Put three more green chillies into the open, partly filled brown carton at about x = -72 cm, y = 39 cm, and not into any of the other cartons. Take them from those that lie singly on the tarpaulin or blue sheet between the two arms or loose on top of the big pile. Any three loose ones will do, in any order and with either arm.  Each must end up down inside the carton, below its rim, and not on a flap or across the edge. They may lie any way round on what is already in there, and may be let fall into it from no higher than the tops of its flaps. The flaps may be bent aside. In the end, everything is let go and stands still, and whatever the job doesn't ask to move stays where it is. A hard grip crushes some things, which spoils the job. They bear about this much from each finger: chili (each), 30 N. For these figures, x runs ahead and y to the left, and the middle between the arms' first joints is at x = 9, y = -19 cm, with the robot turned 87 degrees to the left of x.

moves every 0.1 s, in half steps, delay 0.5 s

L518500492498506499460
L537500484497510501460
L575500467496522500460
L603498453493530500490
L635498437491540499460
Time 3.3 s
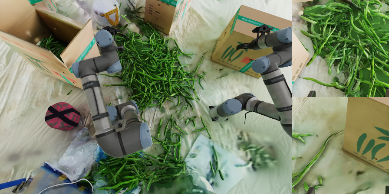C569 R678703421498588547600499507087 L452700408496588548600501507087

L658500423490548501475
L673500413488552500487
L681502406487556502487
L684504401487556502500
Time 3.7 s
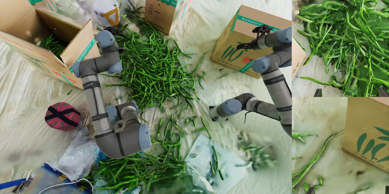C569 R678703421498588547600499507087 L457700406498588547600501503066

L684506398486558504500
L683508395488558505500
L682508393487558506500
L681510390489558507500
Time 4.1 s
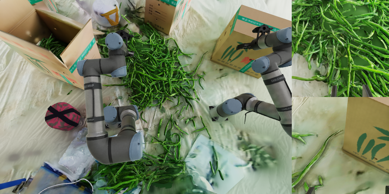C569 R678703421498588547600499507087 L474700398506590543599500484035

L681512387489558507500
L680514384489558507500
L678516383489558507500
L676518380491558508500
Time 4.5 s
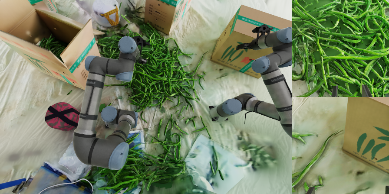C569 R678703421498588547600499507087 L497701386515592535592500461034

L674518379490558510500
L671520375491558511500
L670520374491558511500
L661522378494556510500
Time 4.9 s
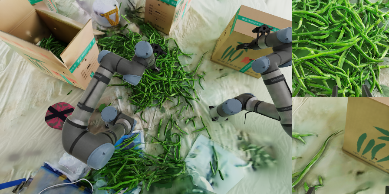C569 R678703421498588547600499507087 L518703373520594527580500440034

L650522384494552510500
L624520401495544509500
L601516417496536507500
L567512444497524505500
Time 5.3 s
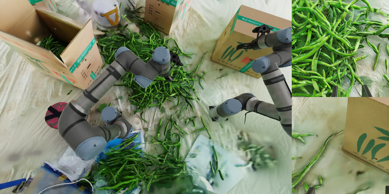C569 R678703421498588547600499507087 L539705359521596517563500423034

L542508464498514503500
L524504479499508502500
L513502489
L506500494
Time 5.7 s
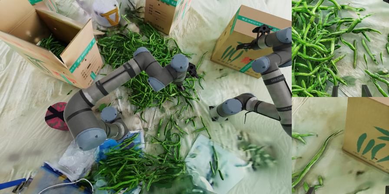C569 R678703421498588547600499507087 L557707345520597510545500411034

L504500498
hold
hold
hold
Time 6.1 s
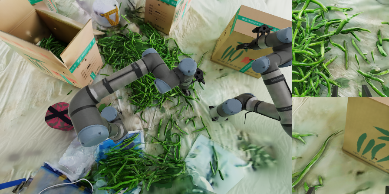C569 R678703421498588547600499507087 L564708340519598508538500408034

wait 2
L503510495500506500500
L509518489499514502500
L520538477500528504500
L530556469499540506500
L538574458499550509500
L544586452498558511500
L547594446498562511500
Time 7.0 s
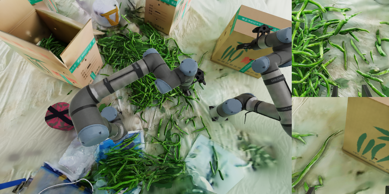C569 R678703421498588547600499507087 L564709339519598507537500407034

L550600446500566512500
L551606444500568512500
L551612444500568512500
L551616444502568513500
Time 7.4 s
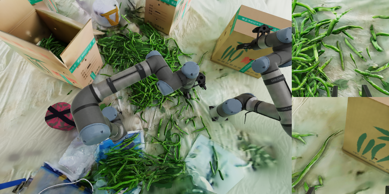C569 R678703421498588547600499507087 L568714336518598504523500403034

L551620444502568513500
L551626444505568512500
L550632446505568512500
L548640445505568512500
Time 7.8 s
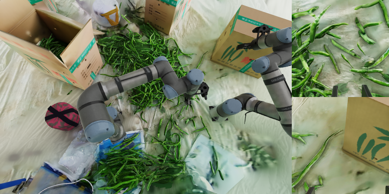C569 R678703421498588547600499507087 L574726330514599500496500400034

L548648445506568510500
L546648448506564510500
L544648452507560508500
L535626460505550507500
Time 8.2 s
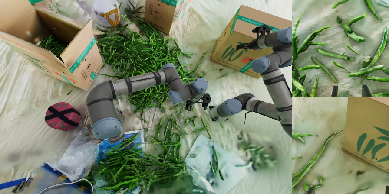C569 R678703421498588547600499507087 L580740323508600498468500405034

L527606469506540506500
L516574479504526505500
L510546487503516502500
L504526493502508501500
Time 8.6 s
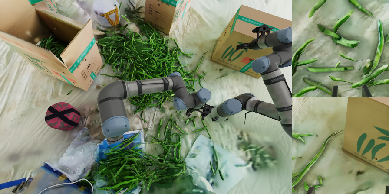C569 R678703421498588547600499507087 L585754317504600498445500416034

L502514497
L500508500
L500504500
hold
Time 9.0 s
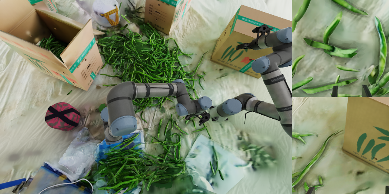C569 R678703421498588547600499507087 L590770312501600500429500429034

hold
hold
hold
L487512486
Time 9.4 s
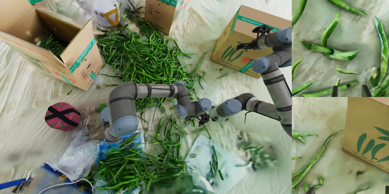C569 R678703421498588547600499507087 L590772312500600500427500431034

L478522471
L459544446
L445560427
L438580416
L435594412
L442598425
L453598438
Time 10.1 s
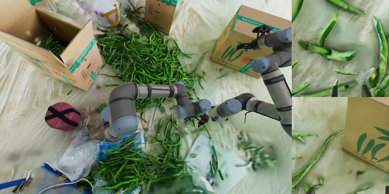C569 R678703421498588547600499507087 L589774310500600500427500431034

L467586458
L478574471
L487550483
L493530492
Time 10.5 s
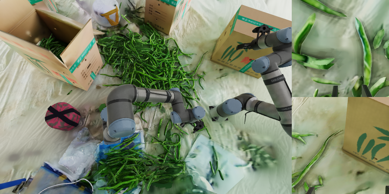C569 R678703421498588547600499507087 L582783301500600500427500431034

L498516496
L498508499
hold
hold
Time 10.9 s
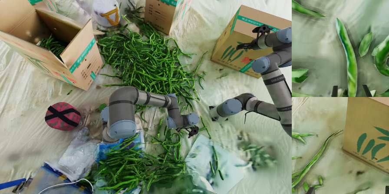C569 R678703421498588547600499507087 L578793295500600500427500431034

hold
hold
hold
L502508497
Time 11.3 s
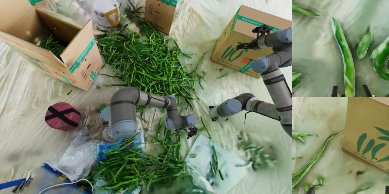C569 R678703421498588547600499507087 L577796294500600500427500431034

L504518493
L508526491500498500500
L509530489
L508530491500498500493
L505528491500498500493
L503522495500498500490
L502518497500498500490
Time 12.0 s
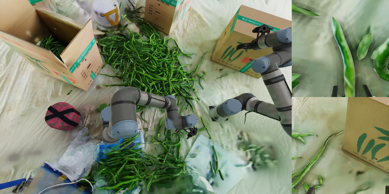C569 R678703421498588547600499507087 L577797294500600500427500431034

L501514498500500500492
L501508498500500500493
L500504500500500500493
L500502500500500500493
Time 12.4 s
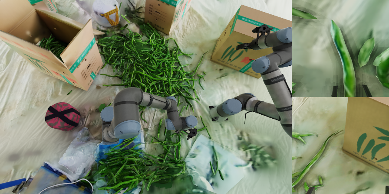C569 R678703421498588547600499507087 L578801293500600500428500431031

L500500500500500500493
L500500500500500500493
hold
hold
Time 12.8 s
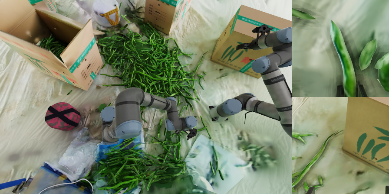C569 R678703421498588547600499507087 L578803293500600500428500430023

hold
hold
hold
L507494492
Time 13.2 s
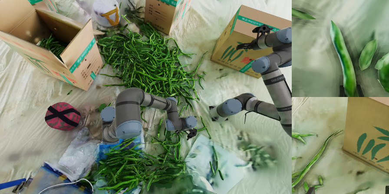C569 R678703421498588547600499507087 L578803293500600500428500430016

L515488486
L525470477
L530452471
L525426477
L515406486
L502388501
L489380512
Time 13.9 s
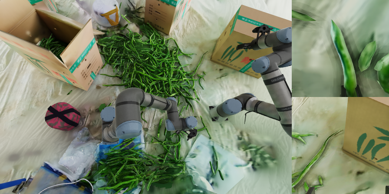C569 R678703421498588547600499507087 L579802292500600500428500430014

L480390519
L476402525
L482430520
L487454515
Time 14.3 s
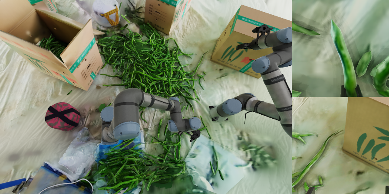C569 R678703421498588547600499507087 L581795289500600500428500430014

L494474510
L497484505
L500490504
L501494503
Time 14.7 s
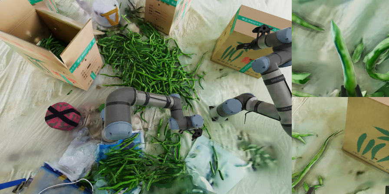C569 R678703421498588547600499507087 L579783291500600500428500430014

L502496501
hold
hold
hold
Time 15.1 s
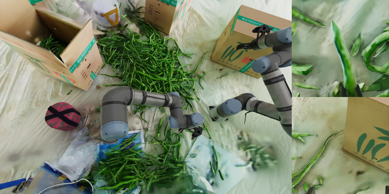C569 R678703421498588547600499507087 L578779292500600500428500430014

hold
L493484508499496502500
L485466514497494501500
L470432529498486499500
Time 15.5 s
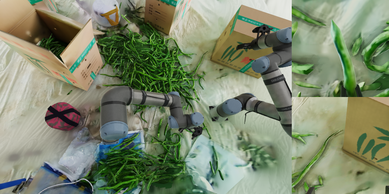C569 R678703421498588547600499507087 L578778292500600500428500430014

L456406539498480499500
L437370556497470498500
L421342572497462498500
L407324585498454496500
L395314594496450495500
L385312602496444495500
L381314607496442495500
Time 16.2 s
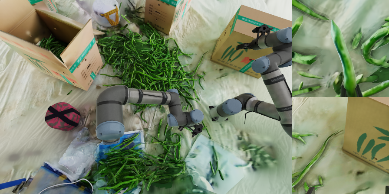C569 R678703421498588547600499507087 L575771295500600500432500427014

L375320613498438496500
L371324615499436495500
L367330619499432495500
L363334622499430495500
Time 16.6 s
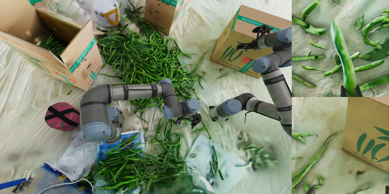C569 R678703421498588547600499507087 L565751305502600499446500416014

L358340626499428495500
L354346628499426495500
L352352629500424496500
L348356632500424496500
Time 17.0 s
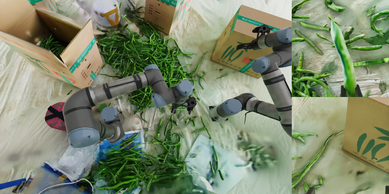C569 R678703421498588547600499507087 L551728319504600498469500405014

L343362631501422494500
L339366631501422494500
L334372631501420494500
L332376631503420495500
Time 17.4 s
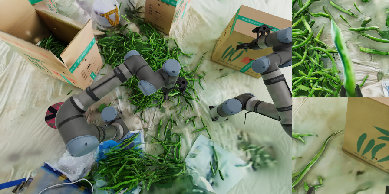C569 R678703421498588547600499507087 L534709335507600500498500400014

L327384631502420497500
L323388631502420497500
L318396631502420497500
L314402630502420497500
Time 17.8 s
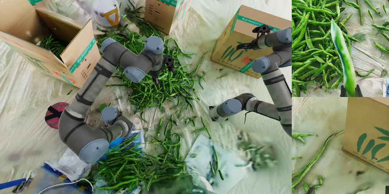C569 R678703421498588547600499507087 L516692351509600503530500405014

L309410630504420498500
L305416630504420498500
L300422630504420498500
L297428628504420498500
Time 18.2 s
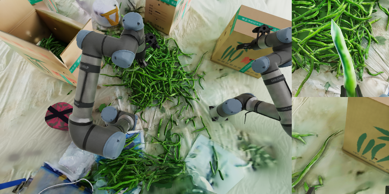C569 R678703421498588547600499507087 L495677368509599507560500420014

L294434626504422498500
L291438626503422499500
L287444624503426499500
L286450623503426499500
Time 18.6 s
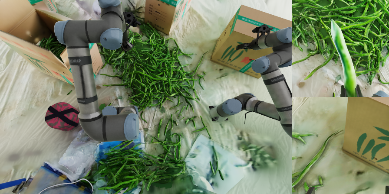C569 R678703421498588547600499507087 L473666384507599511583500444014

L283456620503430499500
L280462618503432499500
L277472614503436499500
L275480613502440501500
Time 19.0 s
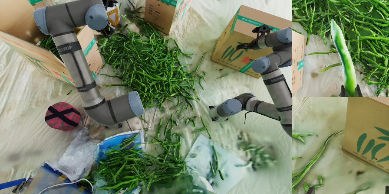C569 R678703421498588547600499507087 L449657399504599515597500474014

L274494607500446500500
L272506604500450500500
L278542596500456500500
L284572590500460500500
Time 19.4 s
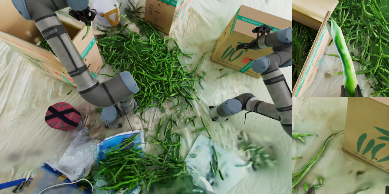C569 R678703421498588547600499507087 L423651414499599517600500504014

L312620578500466500500
L336658567500472500500
L379676550498480499500
L413682535498486499500
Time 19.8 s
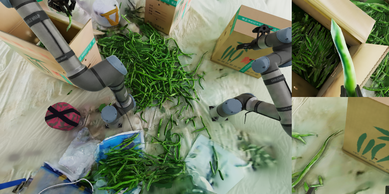C569 R678703421498588547600499507087 L396649427495598517596500527014

L447654520500492500500
L468630512
L484588504
L492556502
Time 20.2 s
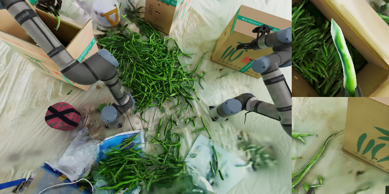C569 R678703421498588547600499507087 L373661437493598516591500541014

L497532501
L497516501
L500508500
L500504500
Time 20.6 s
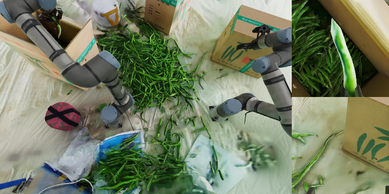C569 R678703421498588547600499507087 L364680441492599515589500545014

hold
hold
hold
L500498500500500500520
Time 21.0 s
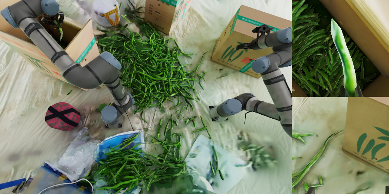C569 R678703421498588547600499507087 L364685441492598515589500545014

L500498500500500500520
L500498500500500500520
L500498500500500500520
L500500500500500500507
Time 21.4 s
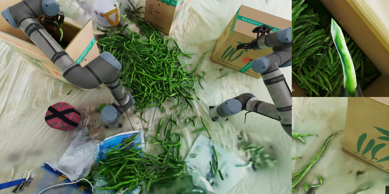C569 R678703421498588547600499507087 L364686441492598515589500545014

hold
hold
hold
hold
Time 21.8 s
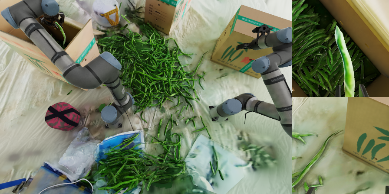C569 R678703421498588547600499507087 L364685441492598515589500545030

L503482499
L506462497
L518424489
L528394484500502500500
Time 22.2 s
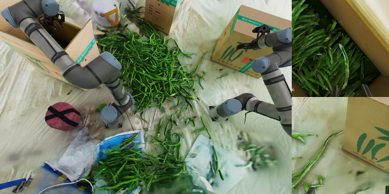C569 R678703421498588547600499507087 L364685441492598515589500545034

L560362468500506500500
L589342454500510500500
L629354433501516498500
L661370417501520498500
L689410404501524498500
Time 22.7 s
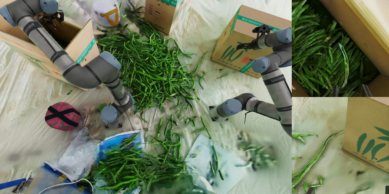C569 R678703421498588547600499507087 L364681440492598515589500545034

L706438395500526500500
L716472389500530500500
L718496386498532499500
L719514384498536499500
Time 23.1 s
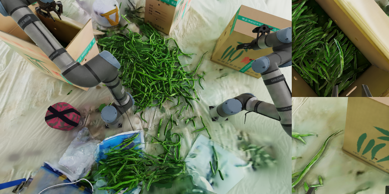C569 R678703421498588547600499507087 L374664436493599516591500542034

L720526382498538499500
L719536381497540501500
L717542380497542501500
L715548379497542501500
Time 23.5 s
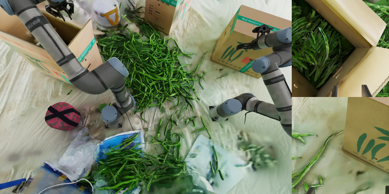C569 R678703421498588547600499507087 L394655425494598516594500534034

L713552378496544500500
L711554379496544500500
L711558379496544500500
L709560378496546500500
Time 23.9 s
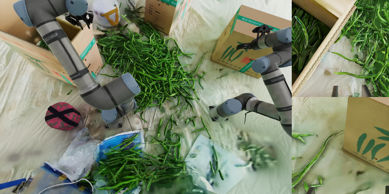C569 R678703421498588547600499507087 L424657410498599516598499518034

L709564378496546502500
L706568379496548502500
L706570379496548502500
L705576381496548502500
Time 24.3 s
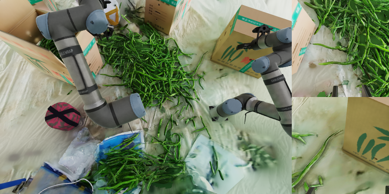C569 R678703421498588547600499507087 L450663396501599515600499500034

L704578382496550502500
L703584384496550502500
L703588384496552502500
L702594386496552502500
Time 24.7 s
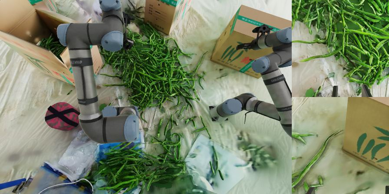C569 R678703421498588547600499507087 L475671382503599513598500481034

L701598388496552502500
L700602389496554502500
L697606390495554504500
L696612392495556504500
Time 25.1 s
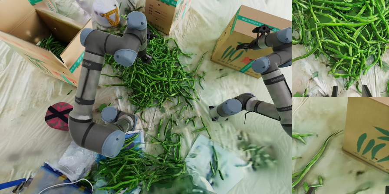C569 R678703421498588547600499507087 L500680369504599510592500461034

L695616393495556504500
L693624397495556504500
L691628398495556504500
L687636400497554505500
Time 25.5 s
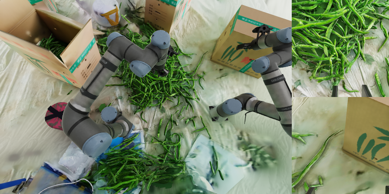C569 R678703421498588547600499507087 L525692356505600507581500442034

L684640401497554505500
L680648405497552505500
L679652407497550505500
L672658410498548503500
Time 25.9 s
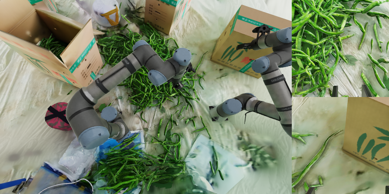C569 R678703421498588547600499507087 L548705344505600504566500425034

L668664412498546503500
L662670416498542503500
L655676419500540504500
L639668428500534504500
